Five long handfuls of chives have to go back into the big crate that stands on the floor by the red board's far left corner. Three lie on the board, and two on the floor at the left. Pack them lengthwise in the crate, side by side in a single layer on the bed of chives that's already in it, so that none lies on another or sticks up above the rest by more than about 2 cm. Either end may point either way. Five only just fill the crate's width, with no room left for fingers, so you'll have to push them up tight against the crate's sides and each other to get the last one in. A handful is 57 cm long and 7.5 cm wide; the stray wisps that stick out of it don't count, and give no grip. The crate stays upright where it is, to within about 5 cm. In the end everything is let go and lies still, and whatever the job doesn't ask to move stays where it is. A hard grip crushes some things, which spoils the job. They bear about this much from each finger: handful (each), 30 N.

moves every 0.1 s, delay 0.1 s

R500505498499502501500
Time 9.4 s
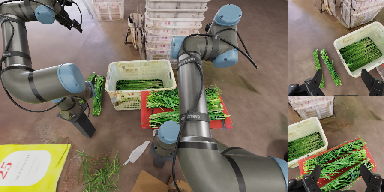C551 R582616407518587545594499465088 L388613481518587546592501461087

R500511496499504501500
R500525490497508503500
R500535487497512505500
R501553480495518508500
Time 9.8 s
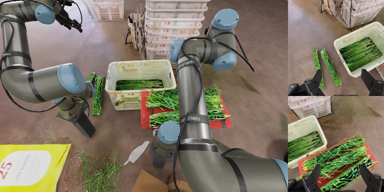C551 R582622405519589542591500459088 L388613481518587546592501461087

R501563476494522509500
R501573472492525510500
R500575471492526510500
R500577470492526511500
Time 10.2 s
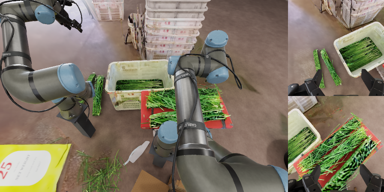C551 R582645397518594529576506435088 L388613481518587546592501461087

R500577470492526511500
R500577471492526511500
R500578471492527510500
R500575472492526510500
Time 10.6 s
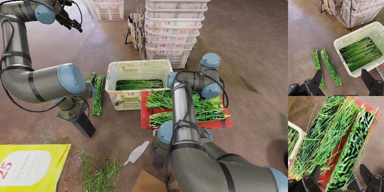C551 R582673386512598514550507414088 L388613481518587546592501461087

R500572473492525510500
R500561477493521509500
R499551481495517507500
R500532488497511504500
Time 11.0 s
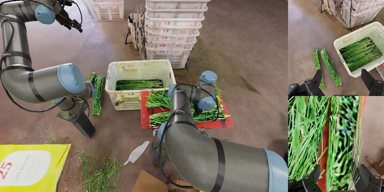C551 R582698377503600503522502402088 L388613481518587546592501461087

R500522492498507503500
R500509496499503501500
R500505498
hold
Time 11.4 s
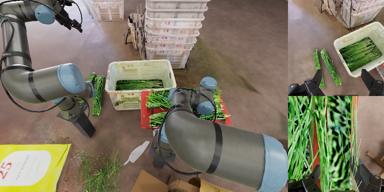C551 R582705374499600500513501401088 L388613481518587546592501461087

hold
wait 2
R500505500
R500511500
R500520499
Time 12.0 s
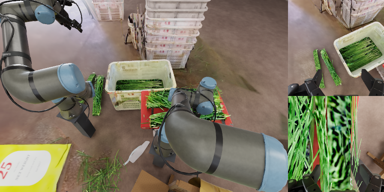C551 R582706374500600501513501401088 L388613481518587546592501461087

R501525499
R500523499
R500517500
R500511500
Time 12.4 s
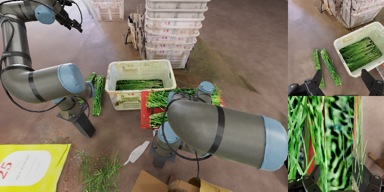C551 R582714374500600501513501401088 L388613481518587546592501461087

R500510500
R500510500
R500510500
R500510500
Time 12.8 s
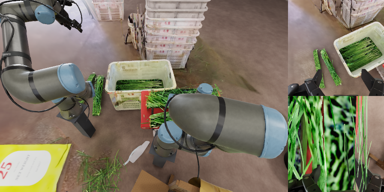C551 R582718374500600501513501401088 L388613481518587546592501461087

R499510499
R499509499
R500508500
R500504500500500500483
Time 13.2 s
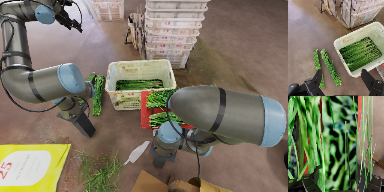C551 R582721374500600501513501401088 L388613481518587546592501461087

R500502500500500500483
R500500500500500500483
hold
hold
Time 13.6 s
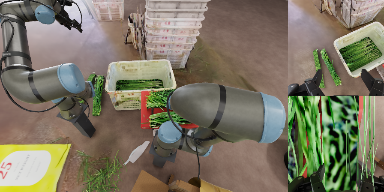C551 R582722374500600501513501401071 L388613481518587546592501461087

hold
R500495500
R500489500
R500474501
R500463502
R501449502
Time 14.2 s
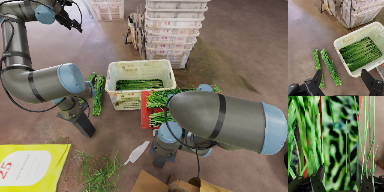C551 R582719373499600500513500401071 L388613481518587546592501461087

R500443501
R501444502
R500450502
R500465502
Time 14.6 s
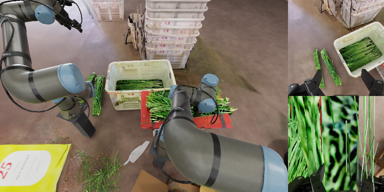C551 R582698373499600500513500401071 L388613481518587546592501461087

R500475501
R500489500
R501494501
hold
